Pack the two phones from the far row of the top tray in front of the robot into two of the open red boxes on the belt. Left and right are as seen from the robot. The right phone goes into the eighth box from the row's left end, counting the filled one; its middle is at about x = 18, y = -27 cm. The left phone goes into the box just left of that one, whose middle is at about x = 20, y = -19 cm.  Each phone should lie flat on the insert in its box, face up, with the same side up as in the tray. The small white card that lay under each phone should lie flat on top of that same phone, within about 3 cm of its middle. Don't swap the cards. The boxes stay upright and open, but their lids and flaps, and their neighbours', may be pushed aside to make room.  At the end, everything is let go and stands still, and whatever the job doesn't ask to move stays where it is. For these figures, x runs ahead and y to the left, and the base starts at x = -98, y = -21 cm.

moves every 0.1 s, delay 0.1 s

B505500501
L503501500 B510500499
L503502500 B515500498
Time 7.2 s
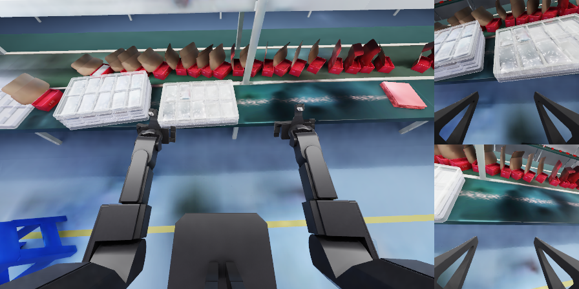C560 R579627351512551585598482497100e583605234 L438631347490555583599515502099e435606230

L502501500 B519500498
L502501500 B520500498
B521500498
B521500498
B521500498
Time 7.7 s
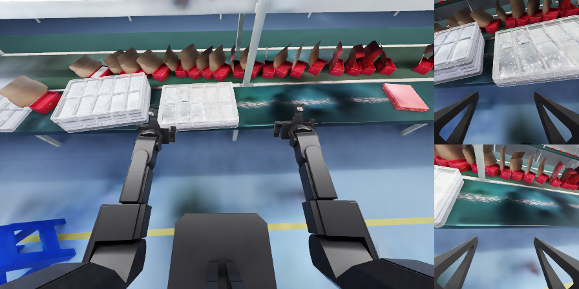C560 R577629351513551585598482496100e580607233 L436633347491555583599515501099e432608230

B521500497
B521500497
B520500497
B520499498
B520499498
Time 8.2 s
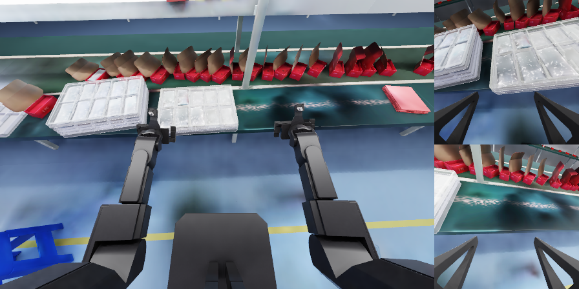C560 R577628354512551585598482496100e581607236 L436632350490555583599515502099e432607232

B521499498
B521499497
B521499497
B521499497
B521499498
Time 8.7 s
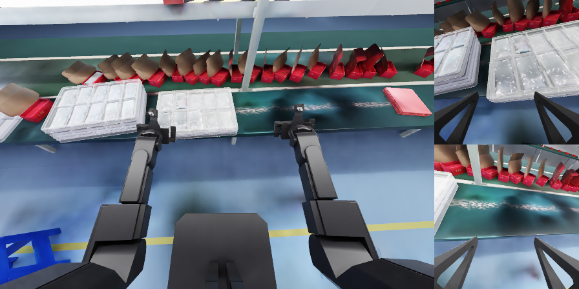C560 R583627348513551585598482495100e585606230 L442631346491555583599515501099e436606229

B521499498
B521499497
B521499497
B521499498
B520500498
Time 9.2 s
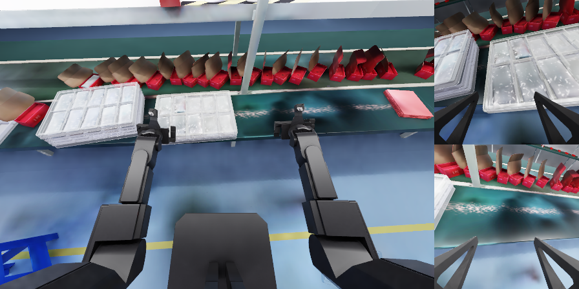C560 R576625349513551585598482496100e579604231 L435630345491555583599515501099e430604228

B520500498
B520499497
B521499497
B521499497
B521499498
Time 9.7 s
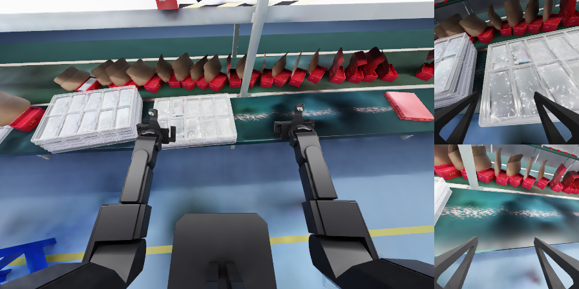C560 R577629353513551585598482496100e580607235 L436633350491555583599515501099e432608232

B521499498
B521499498
B521499497
B521499497
B521499497
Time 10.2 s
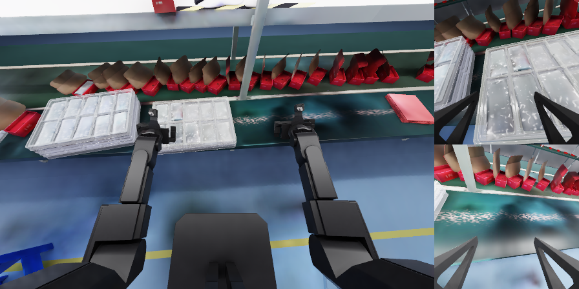C559 R577626355514551585598482495100e579604237 L436630352491555583599515500099e431605235

B521499497
B520499498
B520500498
B520500498
B521500497
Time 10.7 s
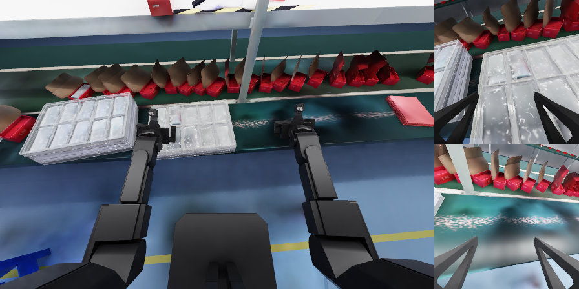C560 R574624352513551585598482495100e577602234 L433628349491555583599515501099e428603232

B521499497
B521499497
B521499498
B521499498
B521499498
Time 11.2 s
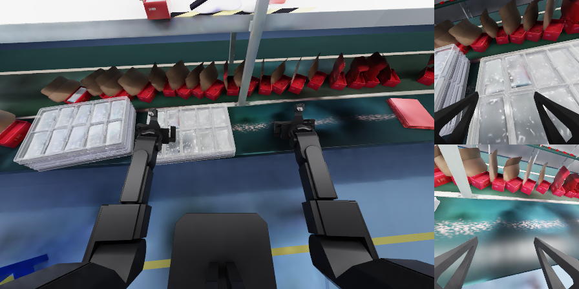C560 R580628353513551585598482495100e582607235 L439632350491555583599515501099e433607233

B521499498
B521499497
B521499497
B521499497
B521499498
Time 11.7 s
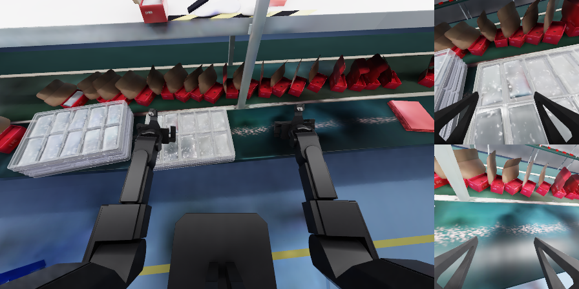C560 R579626357512551585598482497100e584604239 L438630352490555583599515502099e435605235

B521499498
B520499498
B520499497
B520499497
B521499497
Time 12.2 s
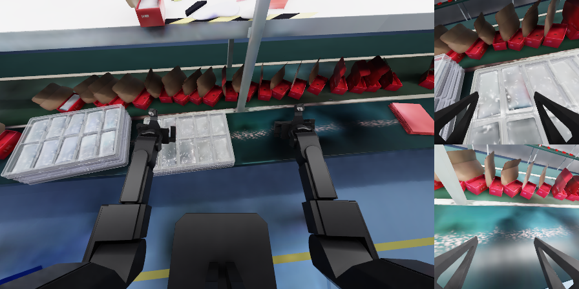C560 R576624352513551585598482496100e579603234 L435629349491555583599515501099e430603232

B521499497
B521500498
B521500498
B521500498
B521499498
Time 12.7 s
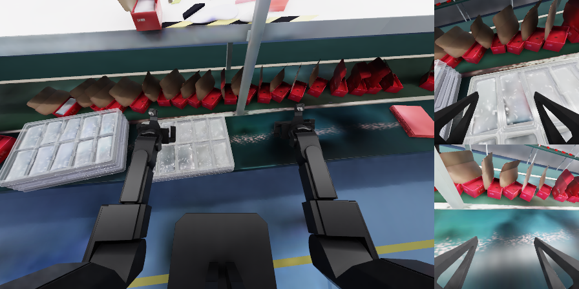C560 R577627352513551585598482495100e580606234 L436631349491555583599515501099e431606232

B521499497
B521499497
B521499497
B520499497
B520499498
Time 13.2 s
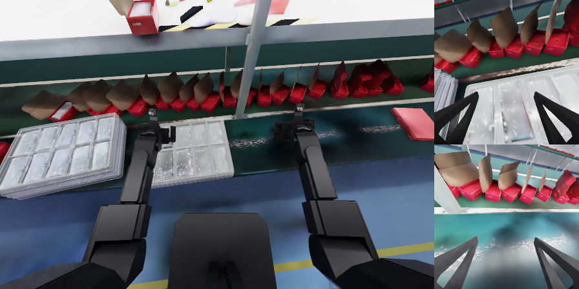C560 R580628352513551585598482495100e582607234 L439633349491555583599515501099e433607232

B520499498
B521499498
B521499498
B521499497
B521499497
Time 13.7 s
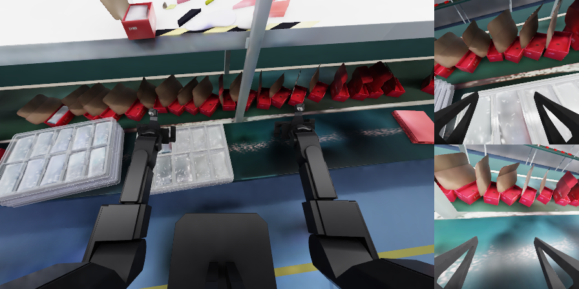C560 R578628352513551585598482496100e581606234 L437632348491555583599515501099e433607231

B521499497
B521499497
B521499498
B521499498
B521499498
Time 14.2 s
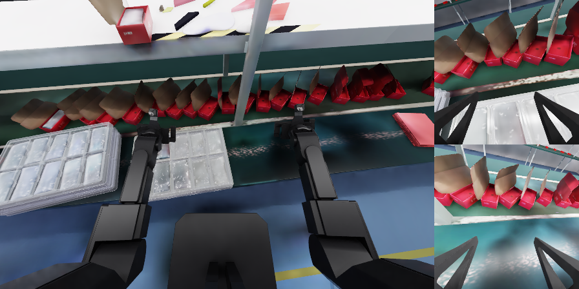C560 R577628352513551585598482495100e580607234 L436633349491555583599515501099e431607232

B521500497
B521500497
B521500497
B521499498
B520499498
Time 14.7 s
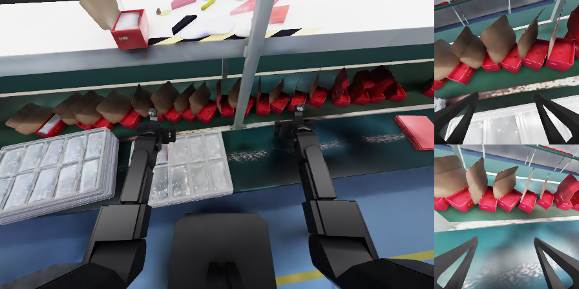C561 R578627350514551585598482495100e580605232 L437631348492555583599515500099e431606231

B520499497
B520499497
B521499497
B521499498
B521499498
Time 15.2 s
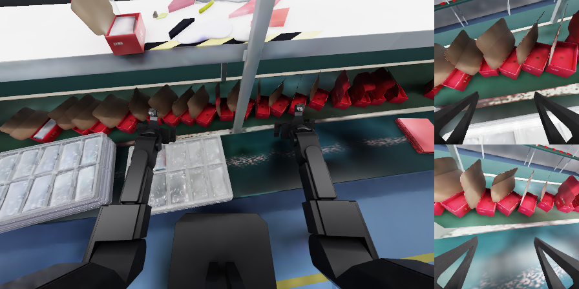C560 R578627353513551585598482495100e580605235 L437631351491555583599515501099e431606233

B521499498
B521499497
B521499497
B521499497
B521499497
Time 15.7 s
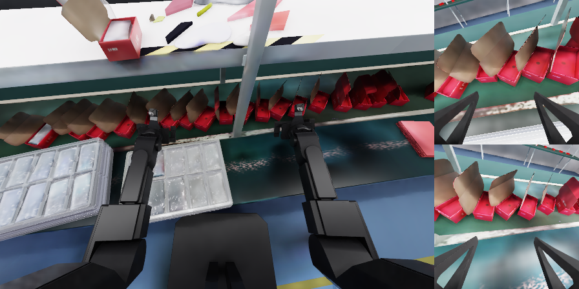C560 R577628352513551585598482496100e581606234 L436632349491555583599515501099e432607231

B521500498
B521500498
B520500498
B520499497
B520499497
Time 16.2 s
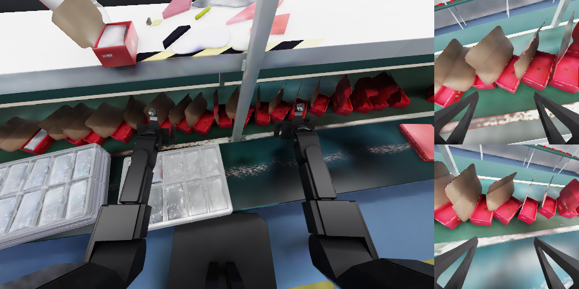C560 R577627353513551585598482495100e580605235 L436631350491555583599515501099e431606233

B521499497
B516499498
B511499499
B506499500
hold
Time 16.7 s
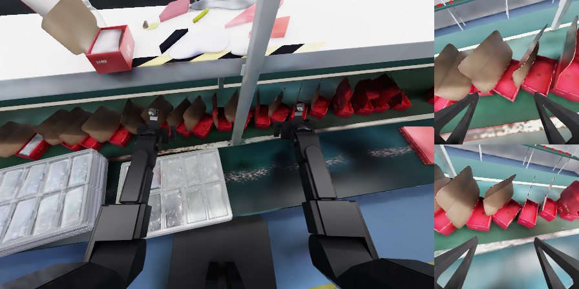C560 R579627353513551585598482496100e582606235 L438631350491555583599515501099e433606232

hold
hold
L502502499499504499460
L505503498497508499460
L502503498496510499460
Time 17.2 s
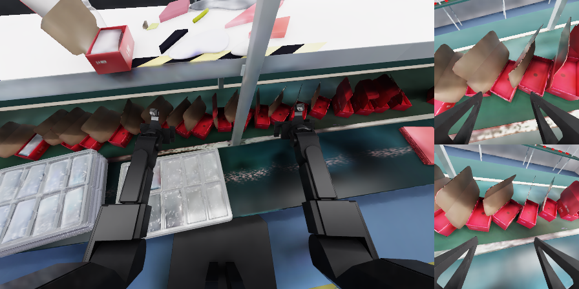C560 R579627353513551585598482496100e582606234 L441632349496556583599513497074e433606232

L502503499496511499461
L502504500496512500477
L504506500496512499492
L501508499495512500500
L502508498494512499500
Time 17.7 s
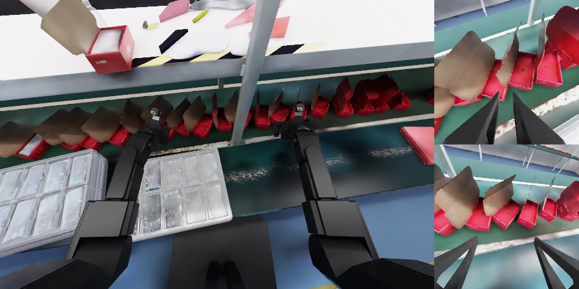C560 R580627350513551585598482496100e583606232 L445633346516560578596508475023e425603231

L502508499495512499500
L502508499495512499500
L503510501494511500500
L504510504495511500500
L510509516496507499500
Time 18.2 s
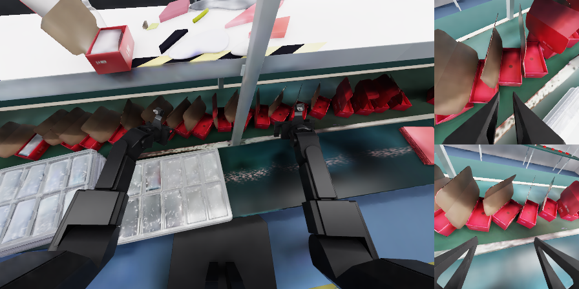C560 R580627350513551585598482496100e583606232 L450635346535565567588502452023e418599238

L510511525497502501500
L510508520
L515509515
L515511514
L515514512
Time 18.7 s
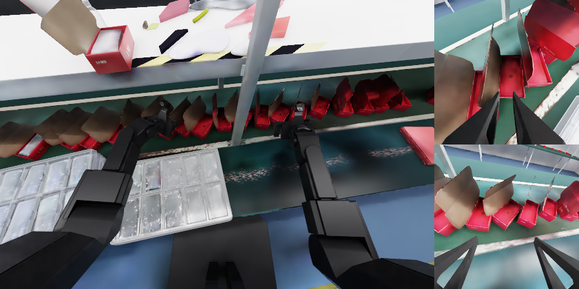C560 R580627350513551585598482496100e583606232 L453637355537567565586502449023e419597249

L513506514
L508505508
L507507505
L507508504
L510506506
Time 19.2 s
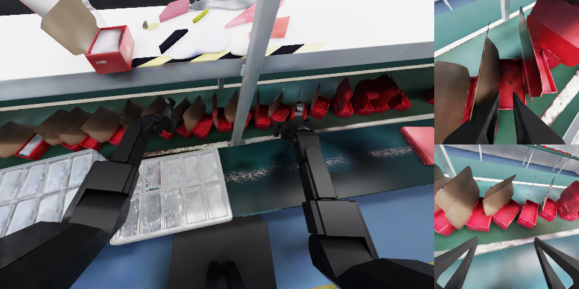C560 R580627350513551585598482496100e583606232 L456638360537567564586502449023e422596255

L510504506
L508505506
L507506505
L507506504
L506504502499500499540
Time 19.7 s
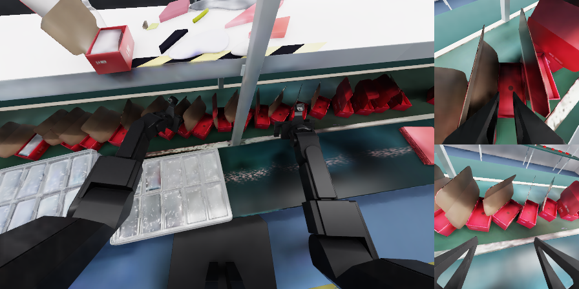C560 R580627350513551585598482496100e583606232 L458639364537567564586501449023e424595258

L505504500499500499540
L505504499499500500540
L505503499499500500529
L505503499500501499517
L504503499500501499506
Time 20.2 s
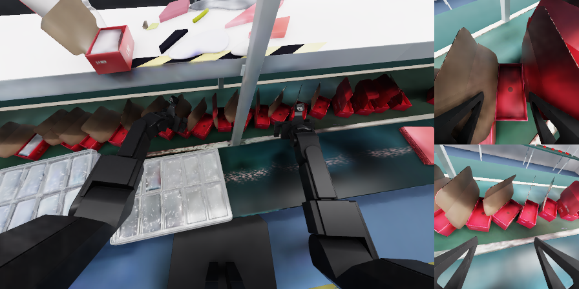C560 R580627350513551585598482496100e583606232 L459639364538567565586501449082e424595259

L501503499
hold
hold
hold
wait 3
L494498492500500500474
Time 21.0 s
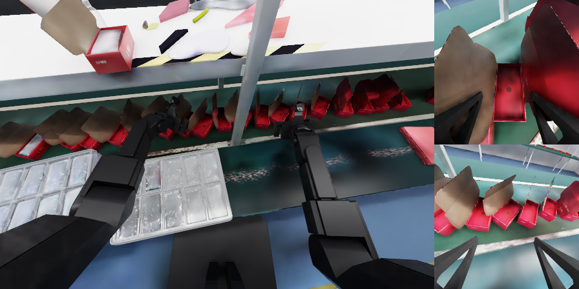C560 R580627350513551585598482496100e583606232 L460640364538567564586500449085e424595258

L489496483500500500474
L481491475501499500485
L473491467
L475492477
L478489480
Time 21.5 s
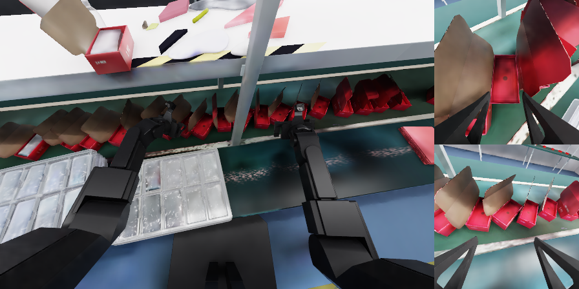C560 R579627350513551585598482496100e583606232 L456639354538568563586499449057e421597249

L479487475501498501500
L471485469501497502500
L479493476
L479493479499495501500
L477492475496491501500
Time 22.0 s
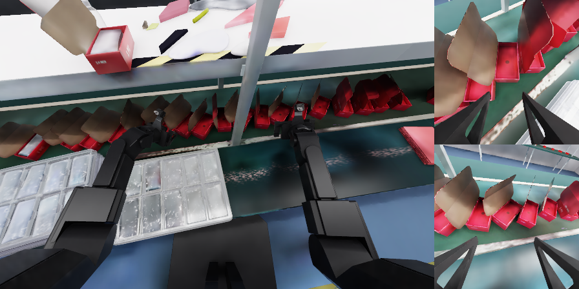C560 R579627350513551585598482496100e583606232 L449637343536569563587499452057e417598237

L475488473498490501500
L476494468496490502500
L474493468495488502500
L480489476498490501500
L481490475497490500500
